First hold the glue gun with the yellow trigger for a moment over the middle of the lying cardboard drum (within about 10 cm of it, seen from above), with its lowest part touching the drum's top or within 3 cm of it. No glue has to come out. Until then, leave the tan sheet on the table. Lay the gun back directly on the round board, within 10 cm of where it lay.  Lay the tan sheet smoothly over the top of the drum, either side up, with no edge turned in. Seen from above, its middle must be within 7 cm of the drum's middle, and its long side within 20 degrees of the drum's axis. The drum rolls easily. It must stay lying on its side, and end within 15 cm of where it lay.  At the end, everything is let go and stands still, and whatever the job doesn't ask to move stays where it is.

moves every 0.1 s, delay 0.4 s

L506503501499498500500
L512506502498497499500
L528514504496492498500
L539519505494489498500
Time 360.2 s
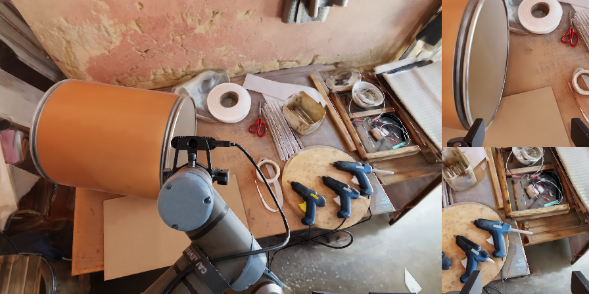C563 R665658312501588548600498501087 L483656314499587550600502499087

L555527507492485497500
L560531508491483497500
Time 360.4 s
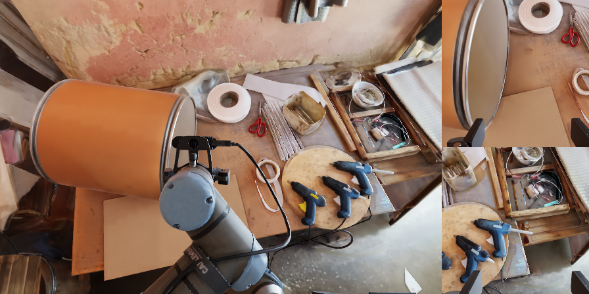C563 R665658312501588548600498501087 L485656314498587549600502500087

L564535508491482496500
L563536508491482496500
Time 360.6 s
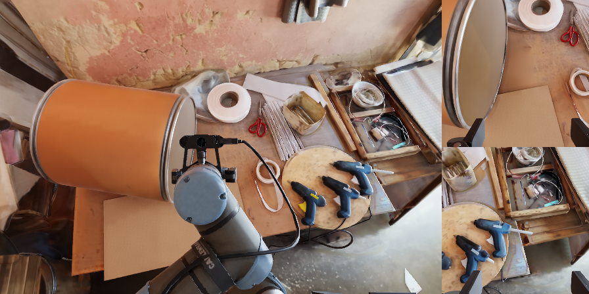C563 R665658312501588548600498501087 L490659314497588547600501505087

L562537508491483496500
L561538509492484496500
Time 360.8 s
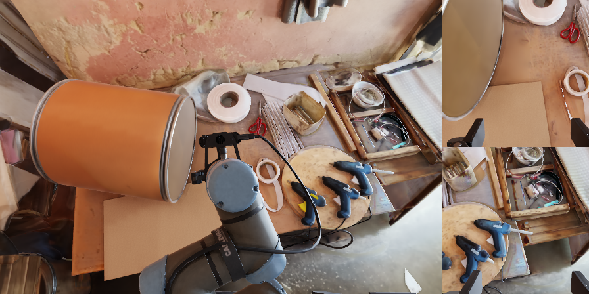C563 R665658312501588548600498501087 L500663316494591542599500515087

L560540508492485497500
L560542508492485496500
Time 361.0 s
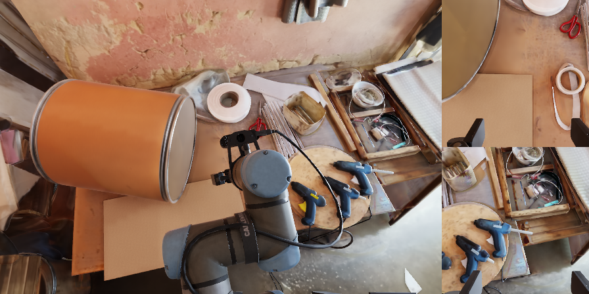C563 R665658312501588548600498501087 L512670317492593535596498526087

L558544508492485496500
L557545508493486496500
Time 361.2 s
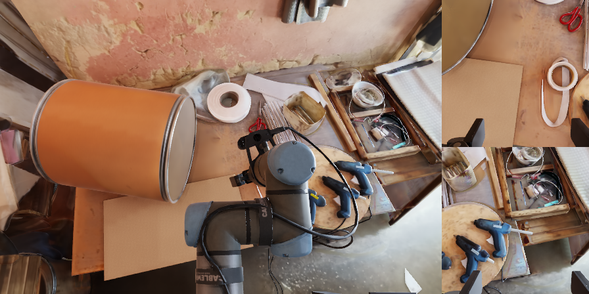C563 R665658312501588548600498501087 L524677319491595529593498537087

L556547507494487496500
L555548507494487496500
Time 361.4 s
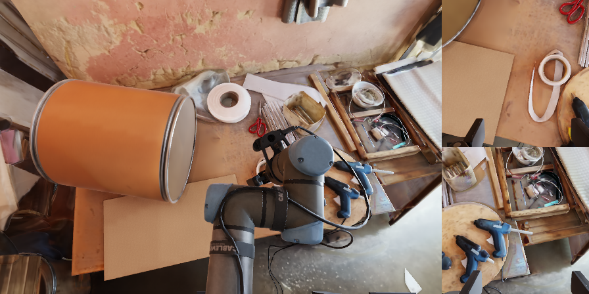C563 R665658312501588548600498501087 L535685320491597523589498546087

L553551507494487496500
L552552507494488496500
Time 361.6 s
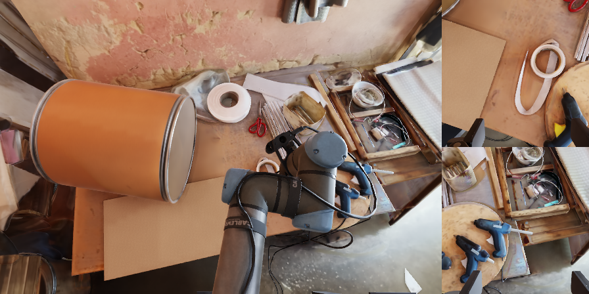C563 R665658312501588548600498501087 L545693322491598517584498555087

L550553507495490496500
L548553507495490496500
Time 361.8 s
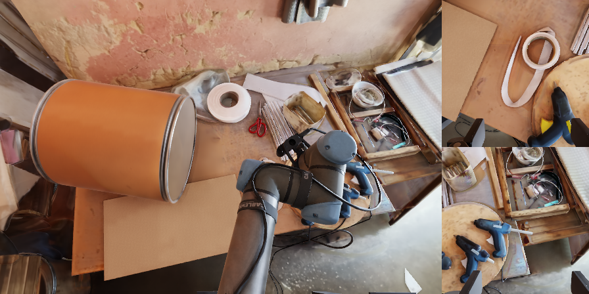C563 R665658312501588548600498501087 L556702323492599513579498561087

L540546506496492496500
L534541504496493497500
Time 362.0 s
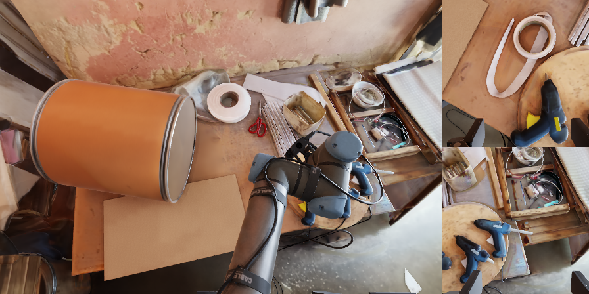C563 R665658312501588548600498501087 L563709324494599509575499566087

L522527503498496498500
L515518502499497499500
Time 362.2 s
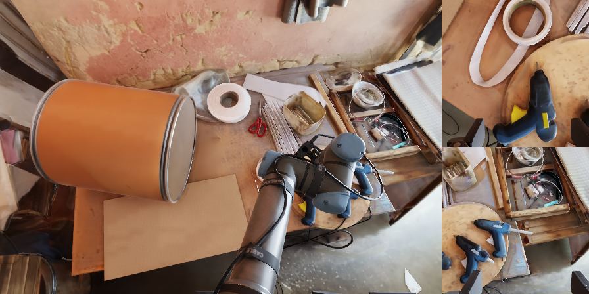C563 R665658312501588548600498501087 L572718325496600505570499572087

L507507501
L503504500
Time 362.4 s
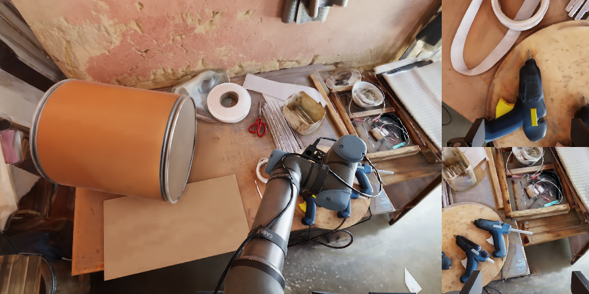C563 R665658312501588548600498501087 L582729326498600502565500576087

hold
hold
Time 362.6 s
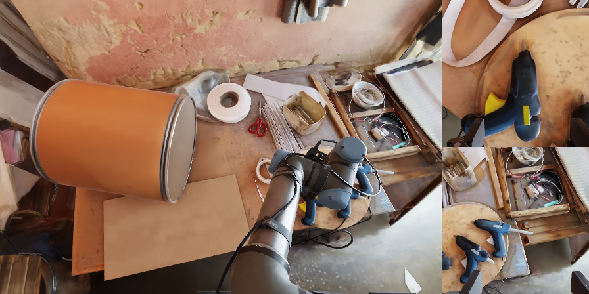C563 R665658312501588548600498501087 L586734327499600500563500578087

L498506501
L495511503
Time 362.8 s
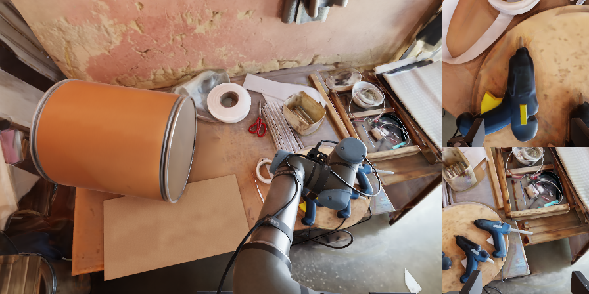C563 R665658312501588548600498501087 L587735327500600501562500578087

L488524505499500500487
L484533507499500500487
L486539506499500500484
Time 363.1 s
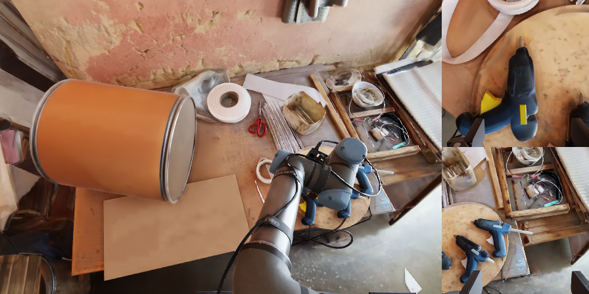C563 R665658312501588548600498501087 L587736327500600501562500578087

L490538504
L495534502
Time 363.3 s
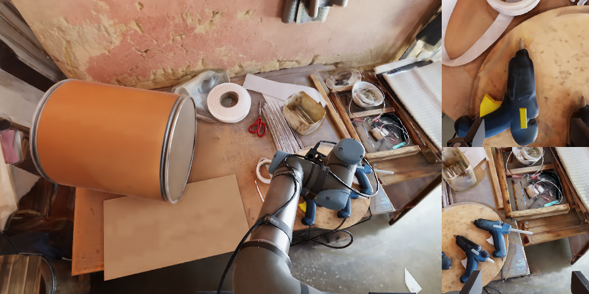C563 R665658312501588548600498501087 L586738328500600501562500578087

L497531501
L499522500
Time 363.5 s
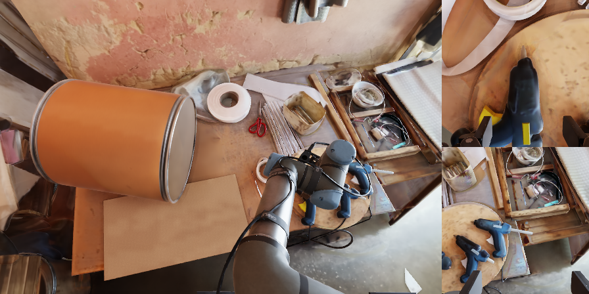C563 R665658312501588548600498501087 L583744329500600500562500578074

L499515499
L500507500500499500460
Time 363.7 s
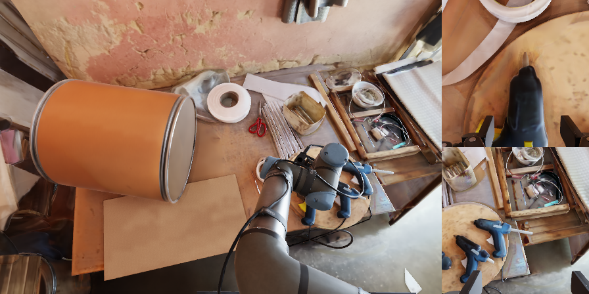C563 R665658312501588548600498501087 L581751330500600500562500578070

L500503500500499500460
L500501500500500500460
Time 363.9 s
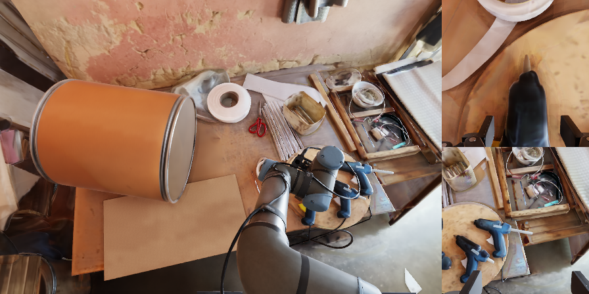C563 R665658312501588548600498501087 L581756330500600500562500578070

L500500499500500500460
L499501499500500500460
